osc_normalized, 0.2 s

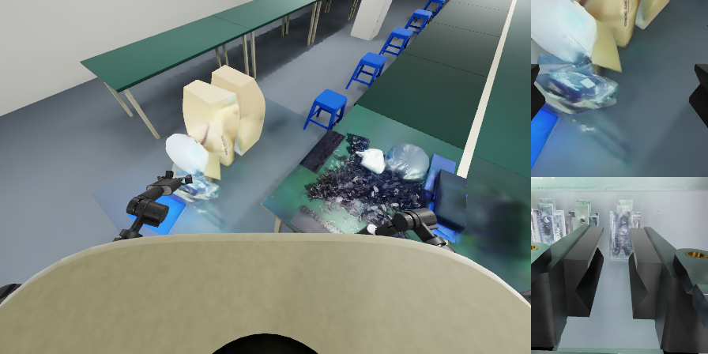R 313 -443 28, 0 0 -100, -65 -76 0, 15. L 608 416 186, 75 2 -66, 1 -100 -3, 78. Base. Camera 120 0 935, 54 0 -84, 0 -100 0

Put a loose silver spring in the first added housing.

[0.033, -0.050, 0.117, 0.003, 0.005, 0.001, 0.62, 0.000, 0.000, 0.000, 0.000, 0.000, 0.000, -1.00, 0.000, 0.000, 0.000]
